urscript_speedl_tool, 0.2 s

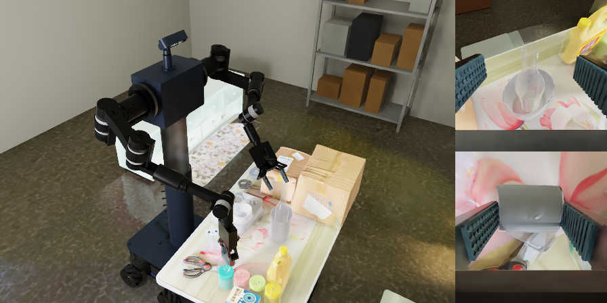R 2 1366 1171, 1 100 -1, 47 -1 -88, 59. L 229 1126 1376, 44 62 -65, -83 1 -56, 83. Camera 1400, 0 56 83, 100 0 0

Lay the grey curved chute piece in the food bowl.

speedl(in_tool([-0.011, -0.017, -0.022, 0.00, 0.00, 0.00]), a=5) # right
rq_move(91) # right
speedl(in_tool([0.000, 0.000, 0.000, 0.00, 0.00, 0.00]), a=5) # left
rq_move(0) # left
